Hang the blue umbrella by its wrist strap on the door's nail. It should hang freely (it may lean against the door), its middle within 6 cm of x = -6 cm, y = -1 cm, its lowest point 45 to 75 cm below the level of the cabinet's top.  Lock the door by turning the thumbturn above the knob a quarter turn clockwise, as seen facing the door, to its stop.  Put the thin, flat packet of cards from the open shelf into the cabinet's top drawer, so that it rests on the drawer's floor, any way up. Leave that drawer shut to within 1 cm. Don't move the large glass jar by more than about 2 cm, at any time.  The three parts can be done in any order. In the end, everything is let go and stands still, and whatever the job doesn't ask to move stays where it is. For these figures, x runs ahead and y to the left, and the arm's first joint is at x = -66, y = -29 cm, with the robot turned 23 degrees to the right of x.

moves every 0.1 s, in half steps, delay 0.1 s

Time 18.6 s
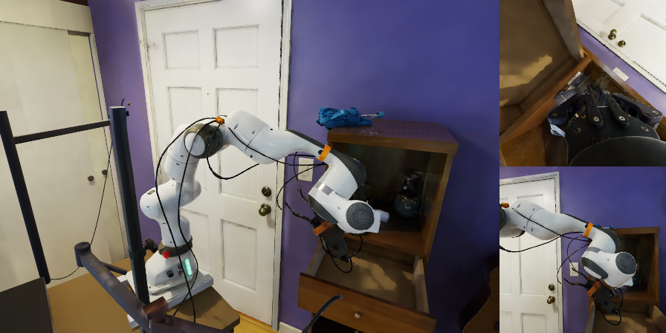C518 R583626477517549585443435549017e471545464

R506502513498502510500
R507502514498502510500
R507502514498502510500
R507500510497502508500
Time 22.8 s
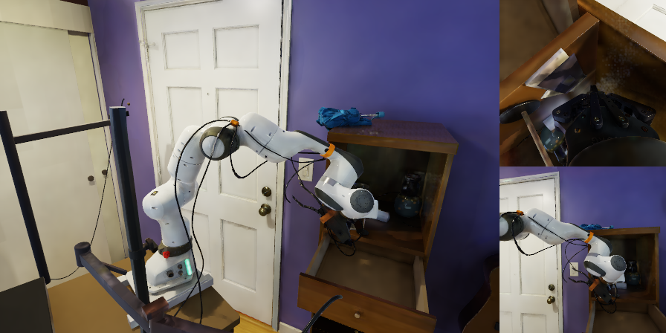C518 R595633505515553584441437550000e478548472

R520510513504506498500
R517512507504508498500
R515512504504508498500
R513514505503506496500
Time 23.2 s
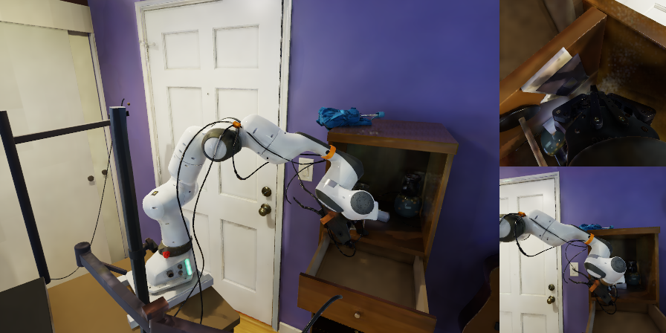C518 R596635506515553584441437550000e479549472

R511514504503506496500
R511514504503506496500
R512508506505504496500
R510504506504504494500
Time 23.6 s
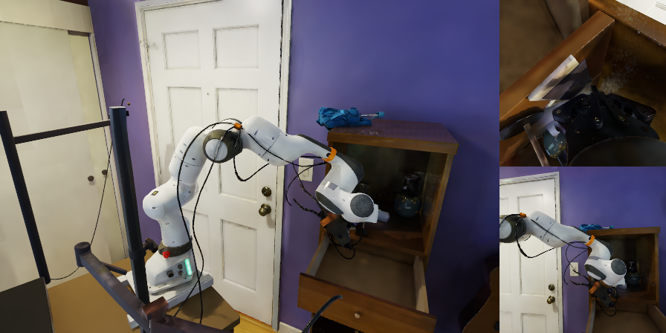C518 R596638506515553584442436551000e480550471

R510500506504504494500
R512498506502504495500
R511498504502504495500
R511498504502504495500
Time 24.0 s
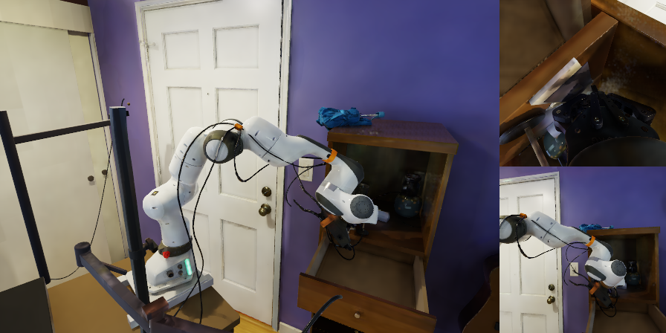C518 R596638506515552584442436550000e480550471

R506498504503504496500
hold
hold
R496502497
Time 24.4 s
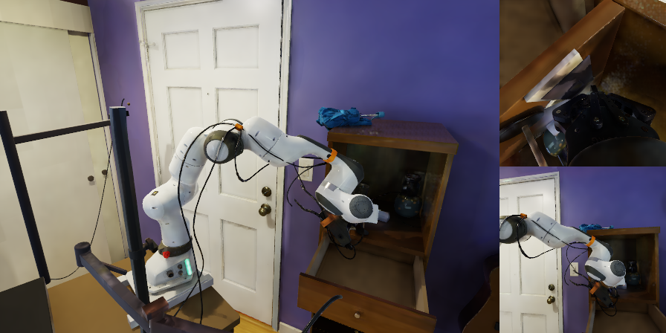C518 R598638507517551584441437551000e481550471

R495502498
R496500500
R495500503
R496500502
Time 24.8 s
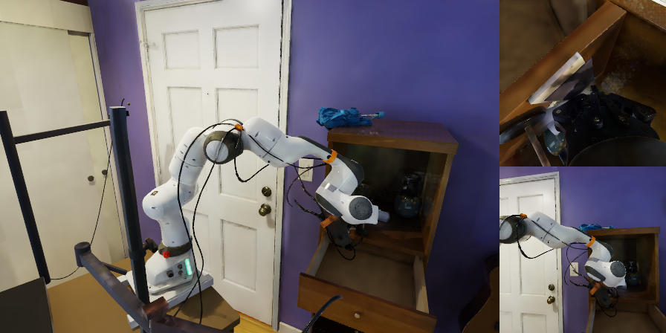C518 R598638507518551584442437551000e480550471

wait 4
R493496490
R488498479
R482498471
R476498465
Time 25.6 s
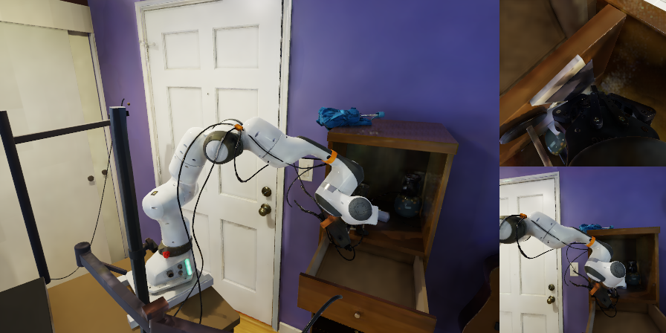C518 R598638506518551584442437551000e480550471

R473498467
R472500469
R473500475
R474500484
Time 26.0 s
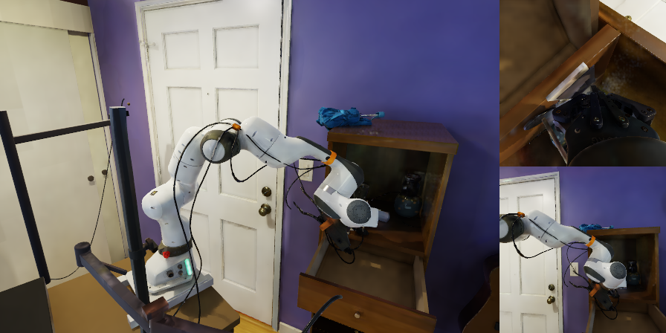C518 R596638501520551584442437552000e479549469

R475502485
R474502484
R473502480
R472504478
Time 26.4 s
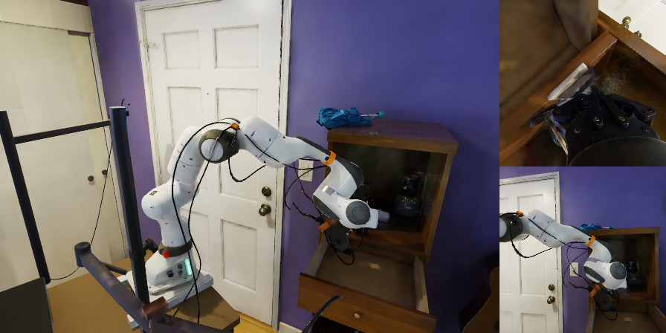C518 R595638499520550584442437552000e478549469

R476504483
R478504486
R480506492499494503500
R481506493499494503500
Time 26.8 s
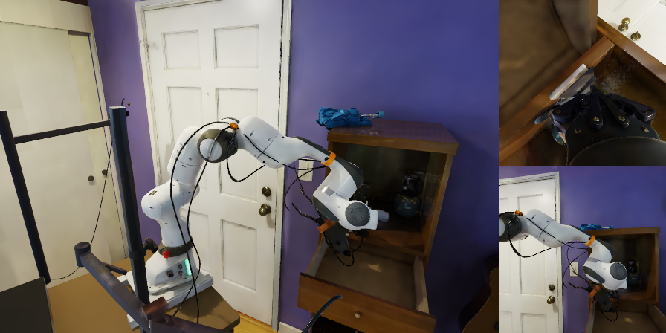C518 R594637498520550584442437552000e478548468

R481506493497494504500
R481506493497496504500
R484506494
R488506497
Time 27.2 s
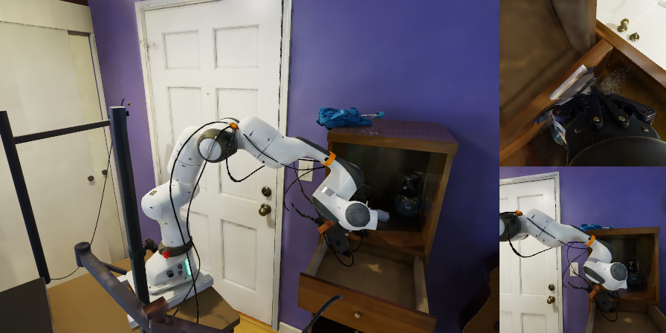C518 R593637497519550584442437551000e477548468

R491506500
R494506501
R496506502
R496506502
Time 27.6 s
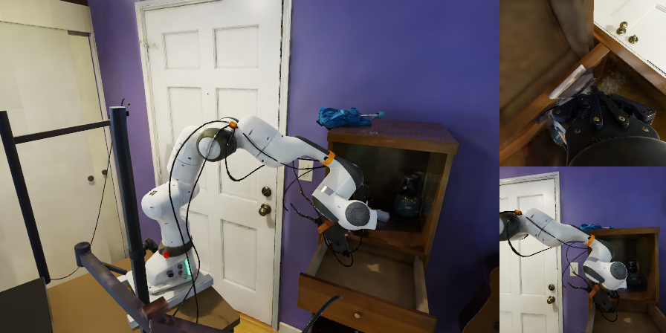C518 R592637497518551584441437551000e477548469

R498506501
R498506501
R500506500
R500506500
R500506500
R500506500
R500506500
R500506500
R500506500
R497506495
R495506489
R493506486
R489506481
R488506475
R487506473
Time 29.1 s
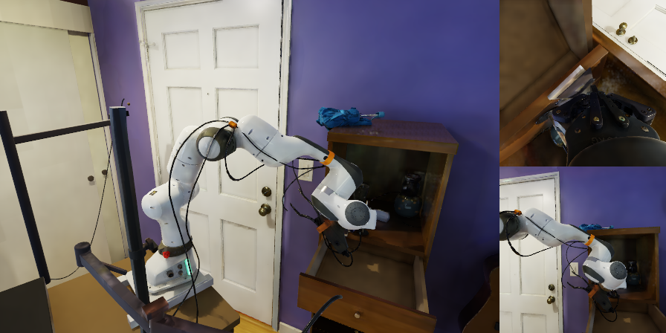C518 R592637496518551584441437551000e477548469

R489506477
R492506479
R494506483
R497506484
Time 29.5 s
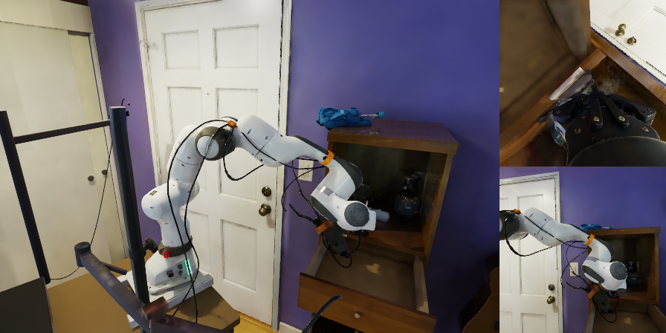C518 R591637495518551584442437551000e476547469

R498506486
R498506486
R498506486
R498506486
R498506486
R498506486
R498506486
R498506486
R498506486
R495504480
R493502477
R491490471
R490476469
R489460468503502501500
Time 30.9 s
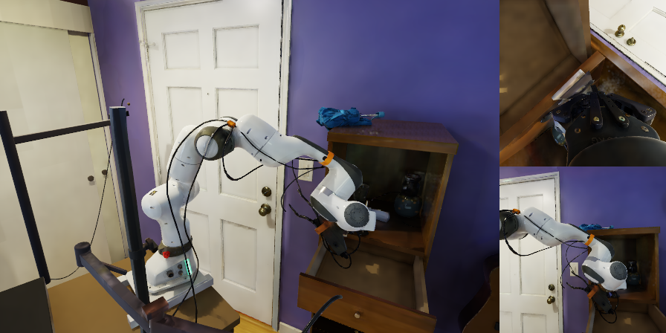C518 R590637494517552584442436551000e476547468

R491446467504506505500
R492440464511516513500
R494438461515526522500
R493440457520532528500
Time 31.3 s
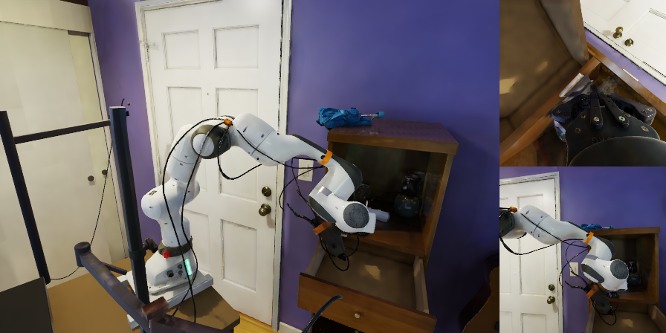C518 R587635488518552583447434553000e474546467

R493444457524534531500
R494448456526536532514
R498452454527538533507
R498456454529538533510
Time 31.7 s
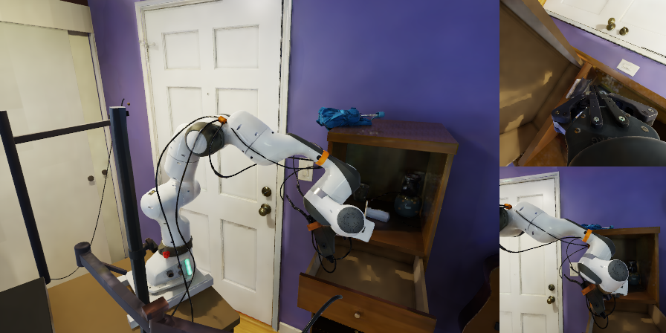C518 R583633480521550584467423554008e471544466

R500460453531538532500
R500462453531538532514
R501462451531538532509
R504472458529534528515
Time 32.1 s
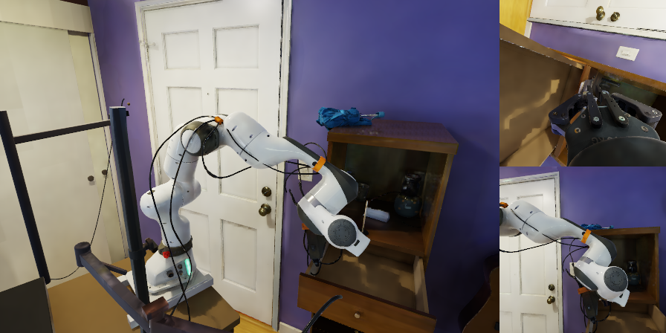C518 R580633472527545585491413549018e469544464

R506482466527530525507
R513480480521522516506
R519486493519518511507
R526488499516514506507
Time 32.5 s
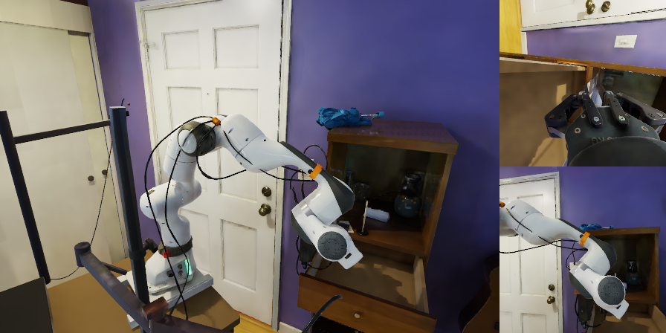C518 R577636467532543585508410542030e468544462

R530490501514512502505
R532492498512510501500
R534494497512510501500
R535494494512512501500
